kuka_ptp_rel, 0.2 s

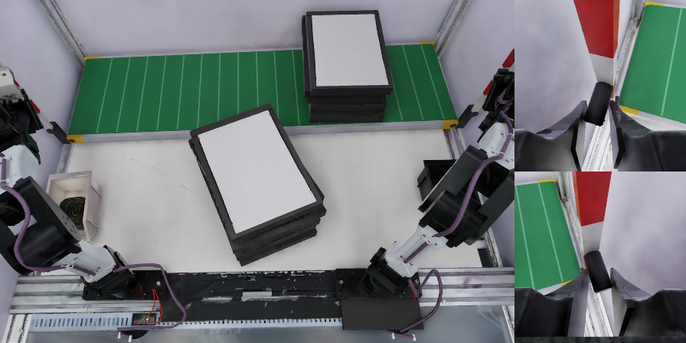R joints -43 97 69 8 -21 -15, 412 -610 218, 89 -32 -31, -30 -95 12, 23. L joints 36 85 57 8 13 13, 385 553 212, 87 36 -34, 34 -93 -13, 23. Camera -177 -51 953, 46 3 -89, 0 -100 -4

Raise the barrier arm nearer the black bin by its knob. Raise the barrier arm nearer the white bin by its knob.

R: PTP_REL {A1 -0.04, A2 0.03, A3 0.02, A4 0.02, A5 -0.03, A6 -0.05}
R: GRIP(0.0)
L: PTP_REL {A1 0.07, A2 -0.09, A3 -0.08, A4 -0.01, A5 0.04, A6 0.07}
L: GRIP(0.0)
